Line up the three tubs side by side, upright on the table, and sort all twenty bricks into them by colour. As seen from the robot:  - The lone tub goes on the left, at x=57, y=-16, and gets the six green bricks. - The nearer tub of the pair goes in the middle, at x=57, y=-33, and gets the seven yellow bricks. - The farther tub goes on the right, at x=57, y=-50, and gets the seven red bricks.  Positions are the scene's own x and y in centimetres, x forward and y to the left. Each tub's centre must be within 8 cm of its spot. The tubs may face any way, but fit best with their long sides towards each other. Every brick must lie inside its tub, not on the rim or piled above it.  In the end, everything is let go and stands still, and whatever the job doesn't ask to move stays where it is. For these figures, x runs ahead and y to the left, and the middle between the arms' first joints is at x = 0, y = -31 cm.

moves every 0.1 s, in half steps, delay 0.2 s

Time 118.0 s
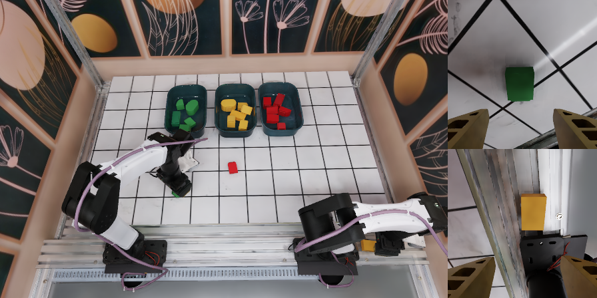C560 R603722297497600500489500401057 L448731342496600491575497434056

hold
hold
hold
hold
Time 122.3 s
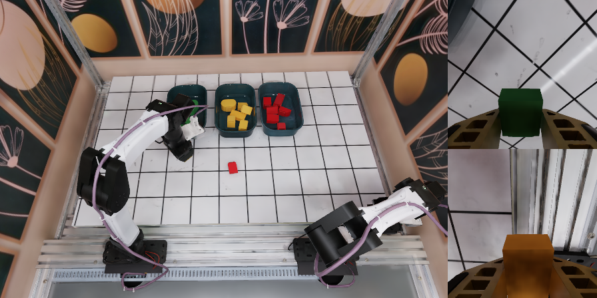C560 R605723312503600504507504400029 L454715371503600507564503423031

R445488660527454505490 L524502678542586511490
R433490661529446505490 L524506678542582513490
R417490659532438502490 L520524665536566512490
R404490657534430500490 L518538651529552511490
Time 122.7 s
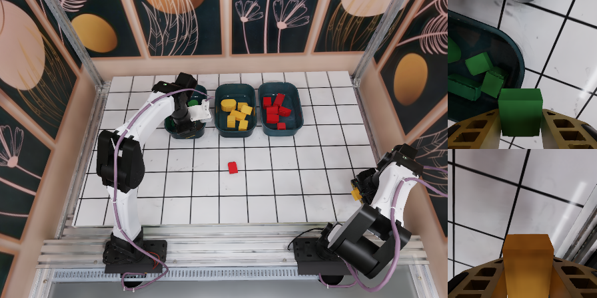C560 R597720334498599512535512407029 L459715396506598520528518406031

R394490658538426497490 L515556621519530508490
R388490659542422495490 L512568601514514502490
R386490659543418491490 L507562572510504501490
R383488661547416488490 L503550556510500499490
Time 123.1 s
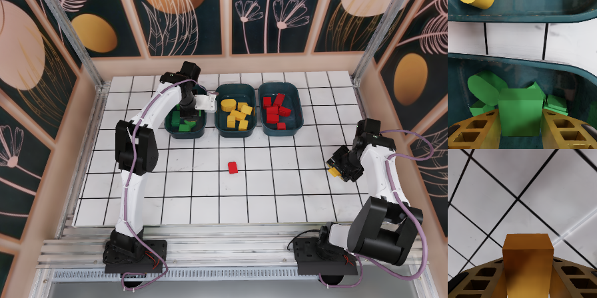C560 R578718357491597523572522434029 L462723418508596528503528404031

R381486664551416486490 L499534538508498499514
R379484666552414482490 L495524529506498499513
R379484666554416477490 L484470504508496497512
R379484666555418475490 L475422481508494497500
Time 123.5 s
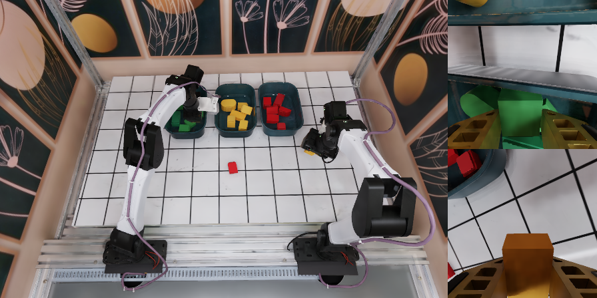C560 R560717377484593534594525476029 L463730421508596527501527404043

R381486664555422471490 L458400451505482491500
R379488662555426471490 L445378428506468487500
R377490660555430469490 L423394401500444484500
R376494656553434469490 L413426384490426481500
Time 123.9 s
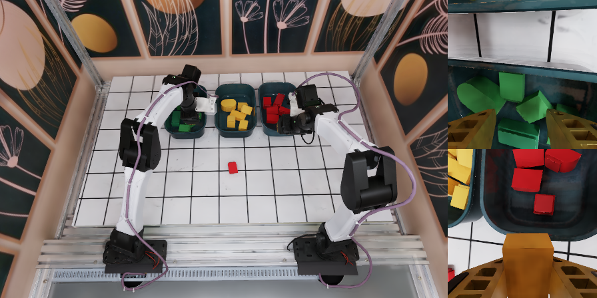C560 R543716396478587543597517515029 L460725416507596526504526404043

R378504652546440468490 L404462377483412480500
R377516648541446469490 L402482377479404480500
R383542643533456474490 L406482376484408484500
R389566634525462477490 L412472376488416485500
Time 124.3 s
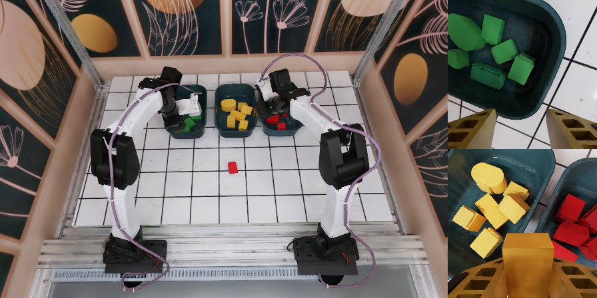C560 R521715421472580553586496551029 L444714395504598521541518411043

R414594607514478484490 L432470402495438489500
R436612582505490491490 L447476426497456492500
R460604553499496494490 L471490461499474494500
R469584542502498498490 L487502475497484494500
